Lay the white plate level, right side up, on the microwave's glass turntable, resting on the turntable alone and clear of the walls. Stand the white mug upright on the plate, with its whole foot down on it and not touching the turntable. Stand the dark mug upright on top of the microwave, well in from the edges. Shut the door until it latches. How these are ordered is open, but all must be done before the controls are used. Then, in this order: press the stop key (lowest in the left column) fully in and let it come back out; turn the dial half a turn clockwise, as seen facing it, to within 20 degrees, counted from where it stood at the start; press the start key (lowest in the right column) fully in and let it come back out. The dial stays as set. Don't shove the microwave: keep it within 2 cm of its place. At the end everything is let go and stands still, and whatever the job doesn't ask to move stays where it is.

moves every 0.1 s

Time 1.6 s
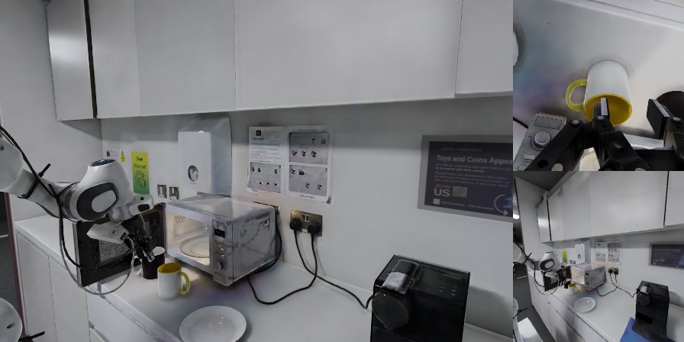C508 R413606480520593530411504546044e349514358

R497500543507494500500
R497500546508493500500
R495500553510493499500
R496500542507494499500
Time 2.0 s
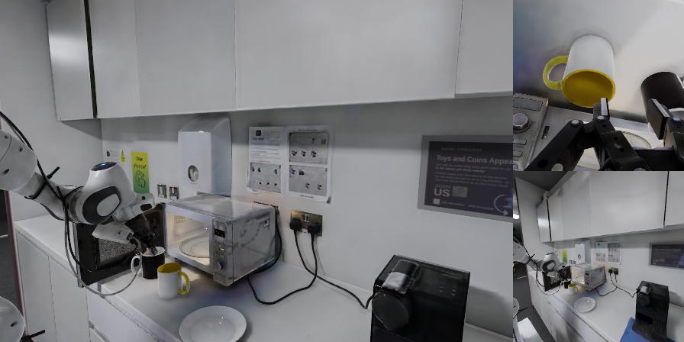C508 R411606491519590539409502542044e353512365

R496502543507494499500
R496501547508494498500
R495500550509493498500
R495501543507494499500
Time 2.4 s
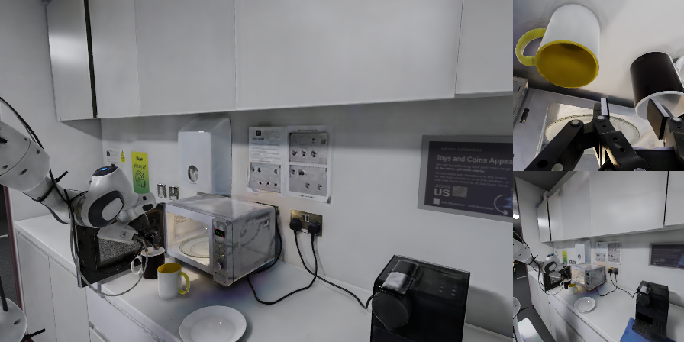C508 R409607502519587546407500538044e357510372

R496501539506495499500
R498500536505496498500
R498499533505496498500
R498499530504496498500
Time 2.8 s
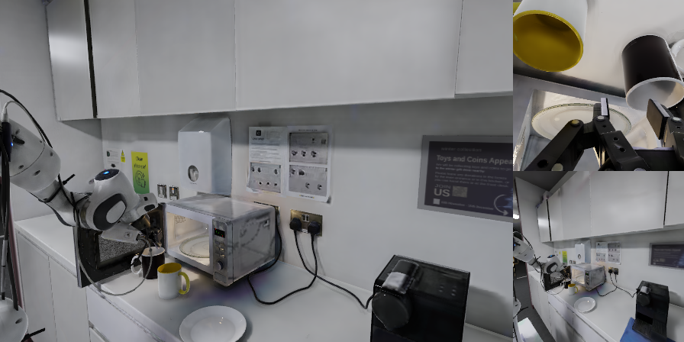C508 R408608509519584550406500535044e360510378

R498498526504497499500
R499498522504497499500
R499498520503497499500
R499498519503497499500
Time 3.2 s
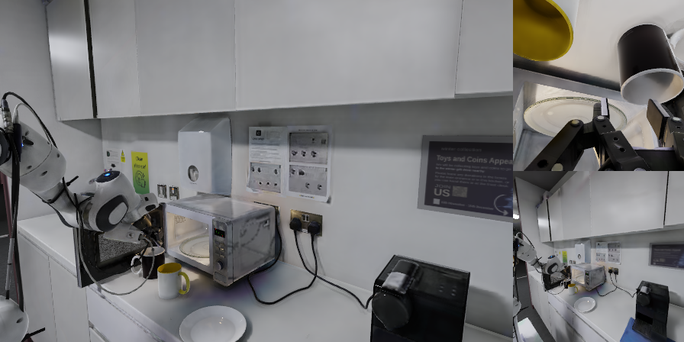C508 R407608514519583553406500533044e361510383

R499497518503497499500
R499497518503497499500
R499498515503498499500
R500498512
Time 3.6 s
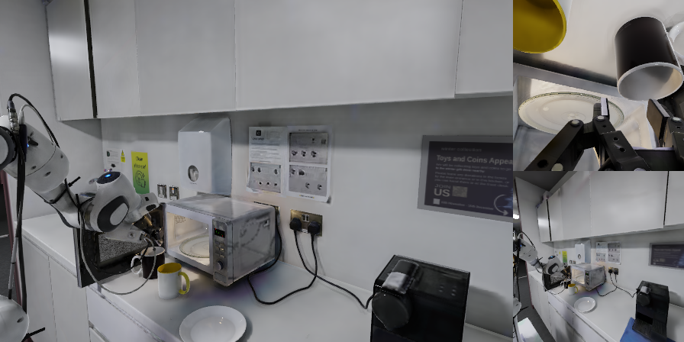C508 R407608517519581555405500532044e362510385

R500498510
R500497508
R500496508
R500497507
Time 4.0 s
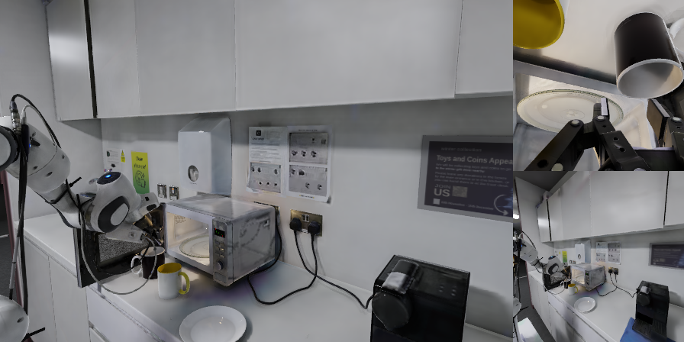C508 R407608519519581556405500532044e363510386

R500499505
R500500503
hold
hold
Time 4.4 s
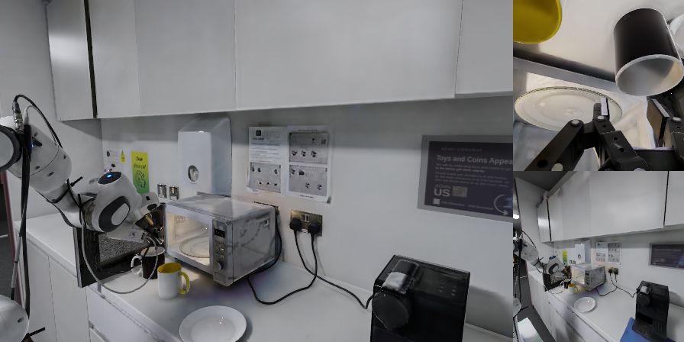C508 R407608520518581556405500531044e363510387

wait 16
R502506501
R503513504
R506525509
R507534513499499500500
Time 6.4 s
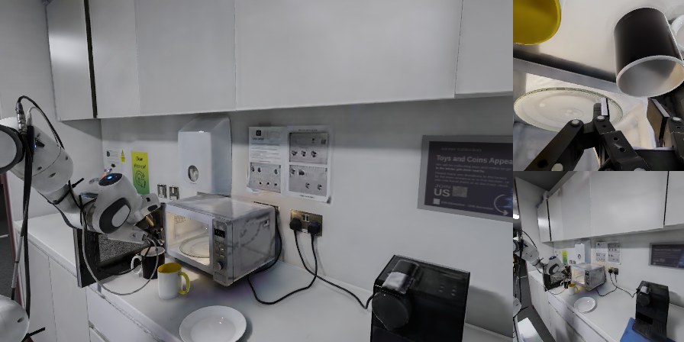C508 R408610521518580557405500531044e364510389

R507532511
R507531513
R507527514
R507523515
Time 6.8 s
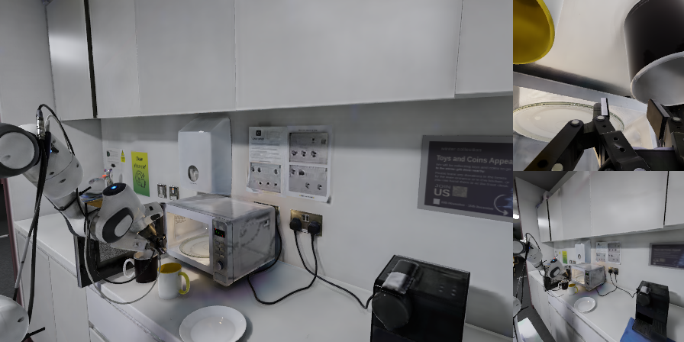C508 R408618522518581556405500531044e366511395

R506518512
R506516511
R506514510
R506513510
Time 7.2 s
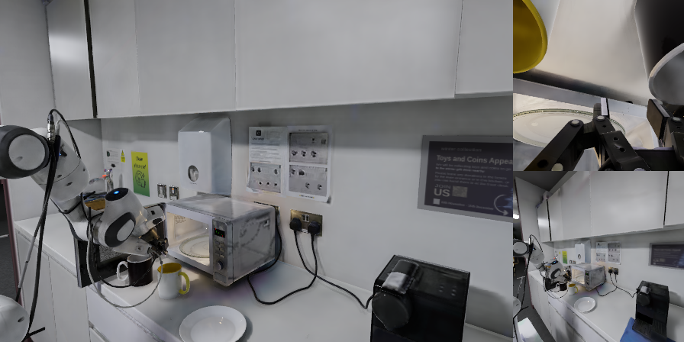C508 R409622524518581556405500530044e368512400

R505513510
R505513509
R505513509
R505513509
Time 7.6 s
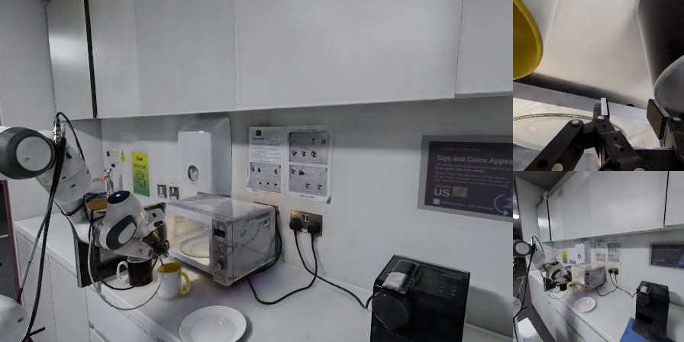C508 R409625525518581556405500530044e369513403

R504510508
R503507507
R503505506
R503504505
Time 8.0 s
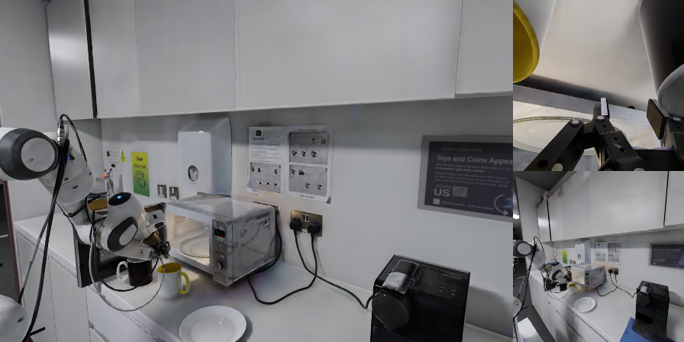C508 R410626526518581556405500530044e370514404

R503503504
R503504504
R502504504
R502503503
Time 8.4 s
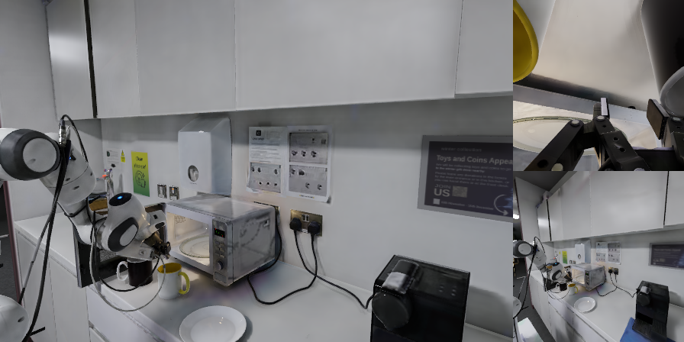C508 R410627527518581556405500530044e370514405

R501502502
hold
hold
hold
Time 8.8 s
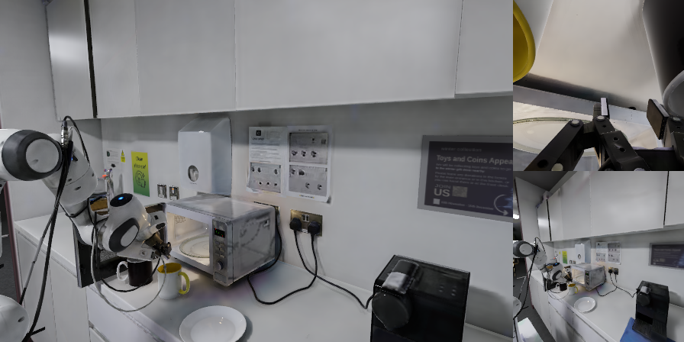C508 R410627527518581556405500530044e370514406

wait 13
R500488499
R500476499
R499459497
R497447494
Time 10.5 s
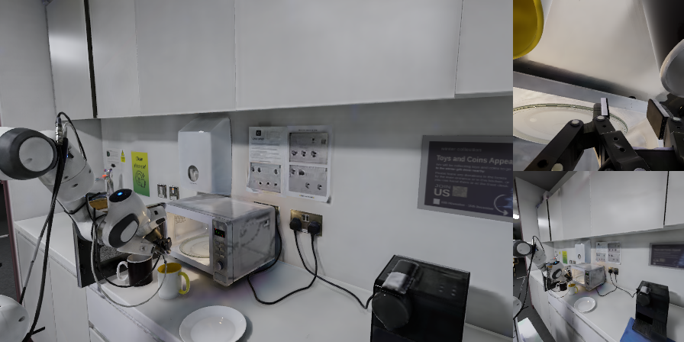C508 R411620528518580558405500530044e369513402

R490456480
R483469467497501501500
R479485457497502502500
R481498461497502502500
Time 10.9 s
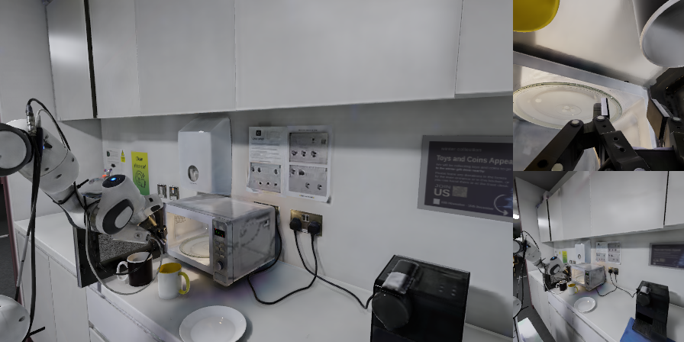C508 R408609523518579558404501529044e365510390

R482502463497502502500
R485503467497502502500
R486502470497502502500
R487501473497502502500
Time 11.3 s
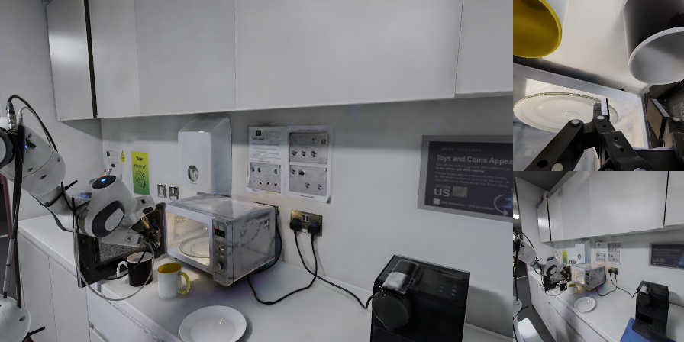C508 R404609515518580558404501529044e362510383

R488501476497502502500
R490501479498502501500
R491502482498502501500
R491502483498502501500
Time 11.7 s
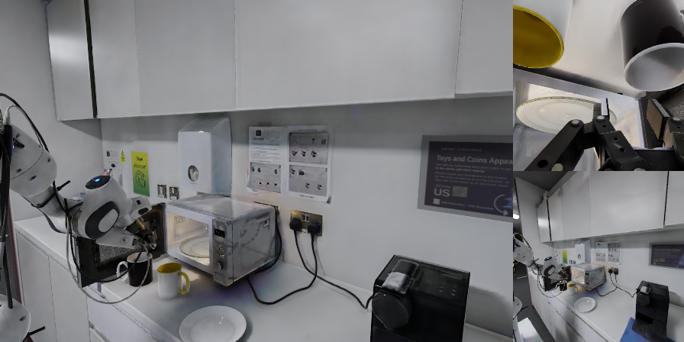C508 R403609510518580557404501529044e360510377

R491502485498502502500
R492502485497502502500
R493502488497502502500
R495502490498502502500
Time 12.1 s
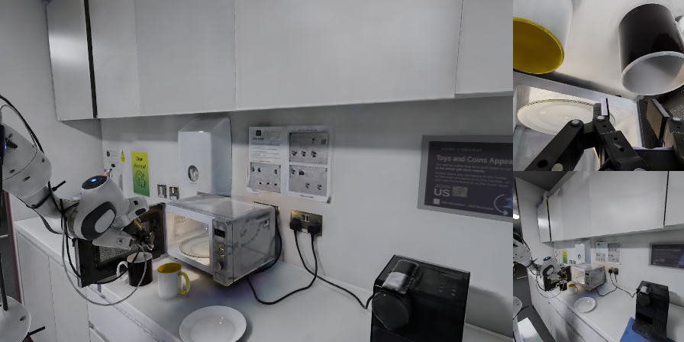C508 R401608508518580557404501529044e359510375

R495503493498502501500
R496504494498502501500
R496504495498502502500
R497503496498502501500
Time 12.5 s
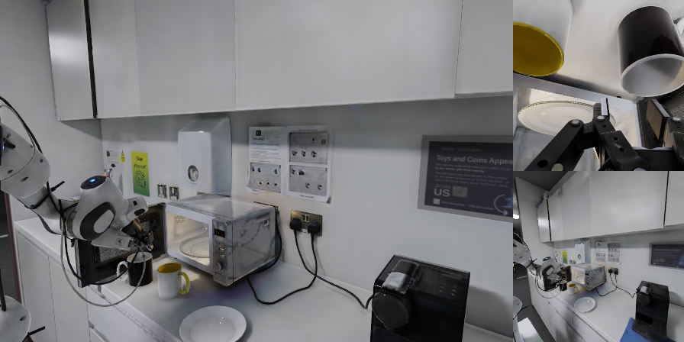C508 R401609507518580557404500529044e359510374

R497502496
R498501497
R500500498
R502500498
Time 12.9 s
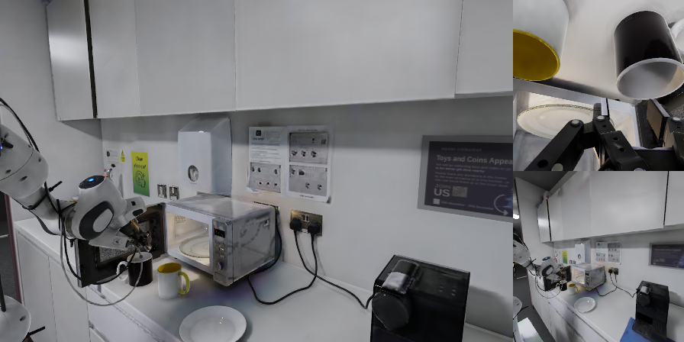C508 R400609506518581556405500530044e358510373

R503500499
R502500500
hold
hold
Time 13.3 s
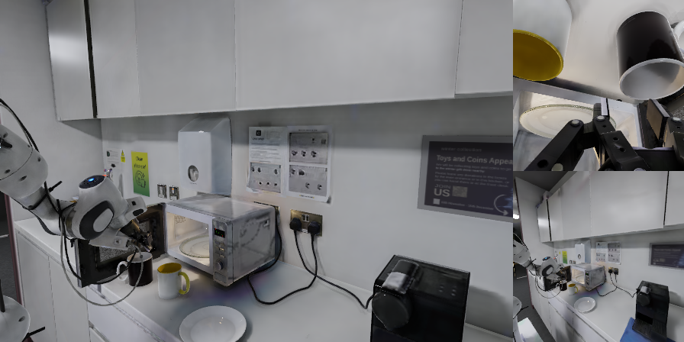C508 R400609506518581555405500531044e358510373

hold
R501507504
R502513507
R503523512
R504530516
R505526517
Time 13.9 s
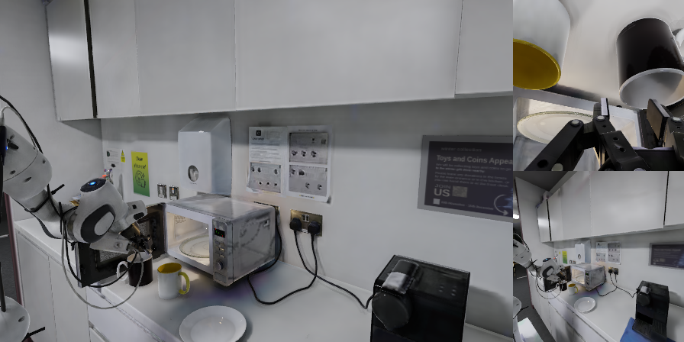C508 R400614506518582554405501530044e359510377

R506526518
R506523519
R506521519
R505515518
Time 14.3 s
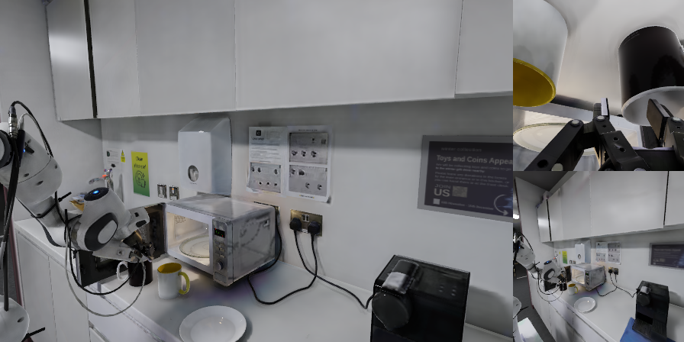C508 R401620508518582554405501530044e361510384

R505513518
R505511517
R505510516
R505510516
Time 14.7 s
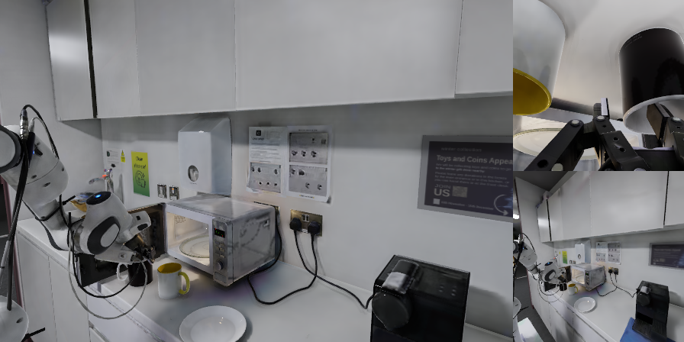C508 R401624510518583554405501530044e363510388

R505511516
R505511516
R504509515
R504507514
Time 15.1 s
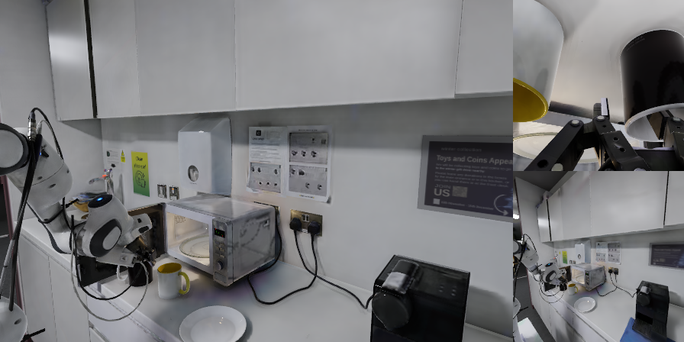C508 R402626511518583553405501530044e364510391

R504504513
R503502512
R503501511
R503501511
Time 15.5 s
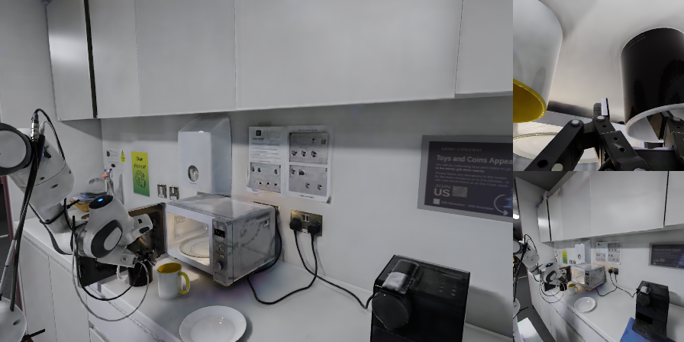C508 R402626512518582554405501530044e364511392

R503502509
R502502506
R501501504
hold
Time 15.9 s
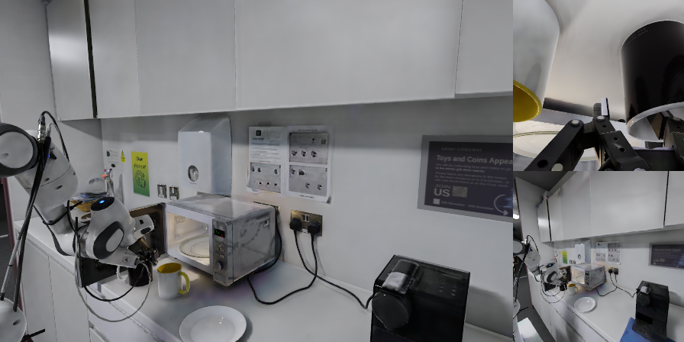C508 R402627514518581555405500530044e365511395

hold
R500498498
R500499498
R500499498
R500499498
R500499498
R500499498
R500499498
R500499498
R500499498
R500499498
R500499498
R500499498
R500500498
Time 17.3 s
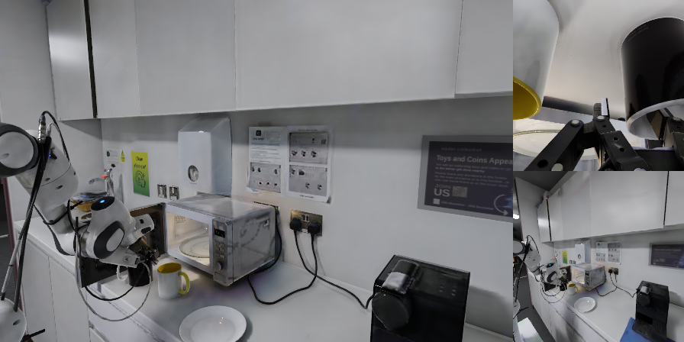C508 R403627514518581556405500530044e365511395

R500500497
R499501497
R499501498
hold
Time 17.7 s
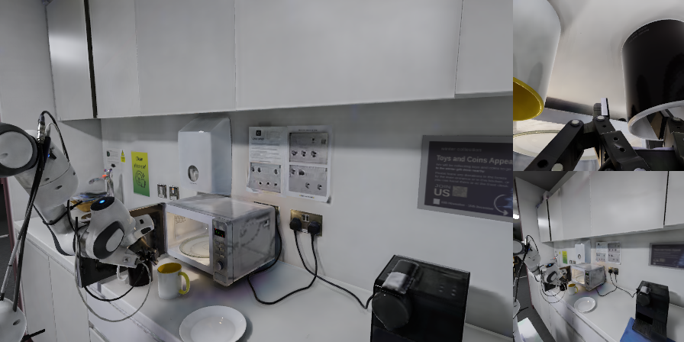C508 R403627514518581556405500531044e365511395

hold
hold
hold
R499500500500500501485
R499500500500500501485
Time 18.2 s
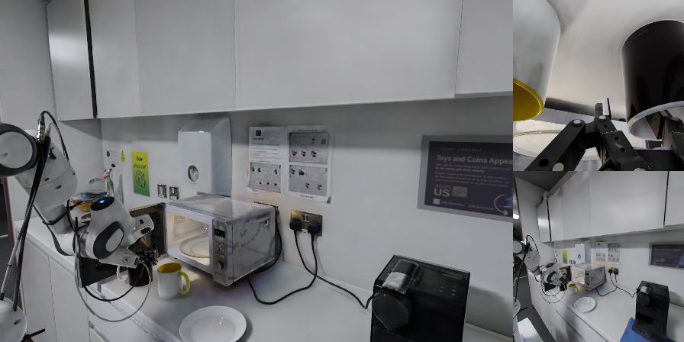C508 R403627514518581556405500531042e365511394

R499499500500500501468
R500499500500500500479
R501499500499500500471
R501499500499500500481
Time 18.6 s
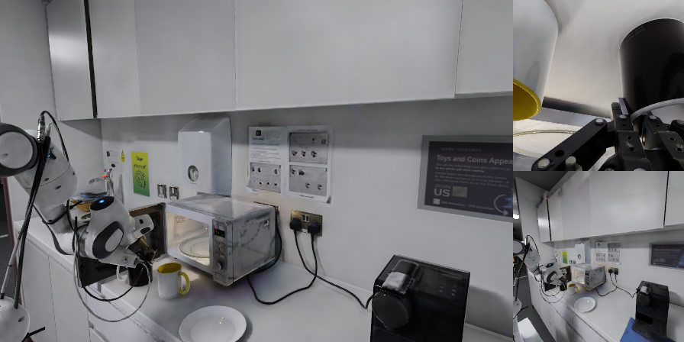C508 R402627514518581556405500531010e365511394

R501494499499500500490
R502489500499500500491
R502474500500500500491
R502459502
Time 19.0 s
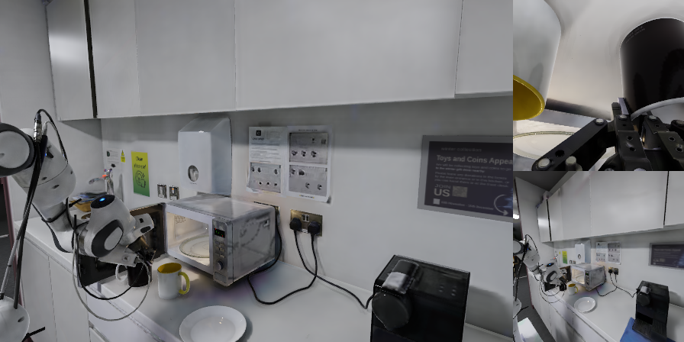C508 R402625513517582554405500530010e364511392

R503445505
R505437506502501500491
R513429508502504500491
R522424510501507500491
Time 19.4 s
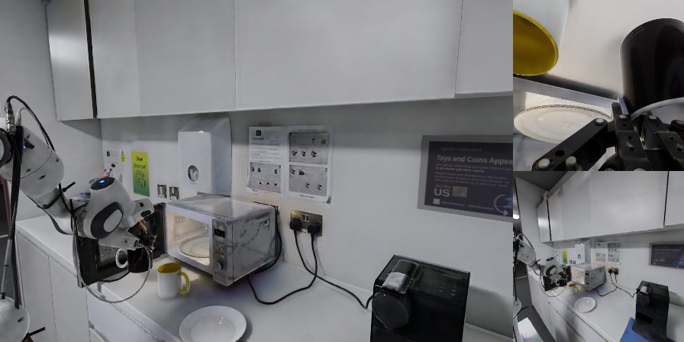C508 R404610513518582554405500531010e361510382

R531421512501509500491
R537420514501512500491
R539422516501513499491
R540424517501514499491
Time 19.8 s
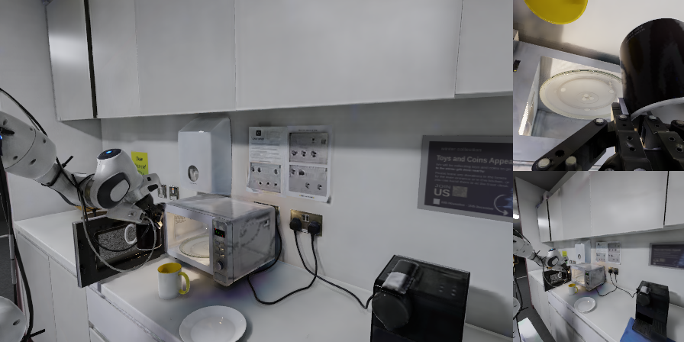C508 R413588515522582553408500539010e358510376

R541426519501514499491
R544428521501515499491
R549431524501516499491
R554435527501517499491
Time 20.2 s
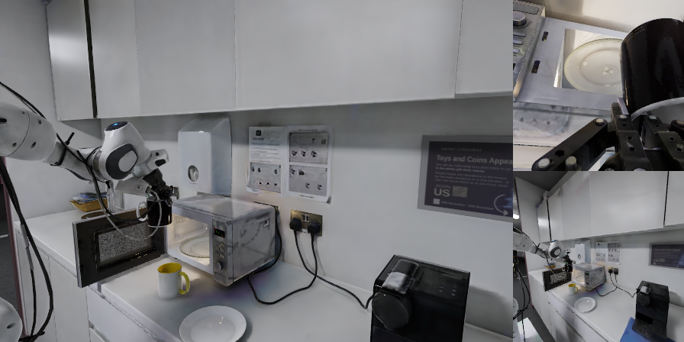C508 R423568517528582551413500549010e358510377

R562444533500518500491
R569452538500519500491
R555468535500515500491
R553481536500514500491
